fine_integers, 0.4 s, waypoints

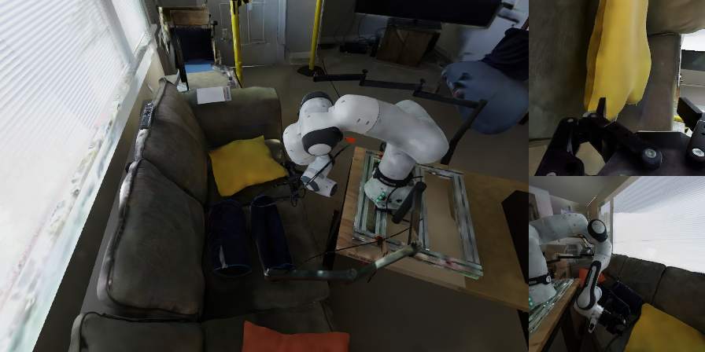R 476 -134 339, 85 -40 -34, 31 -14 94, 88. Camera 225 790 1360, 24 -62 -75, -93 -36 0
47627,-13399,33921,16777,10716,7515,8761

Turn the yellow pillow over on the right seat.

47181,-13638,34401,16855,10730,7400,8780
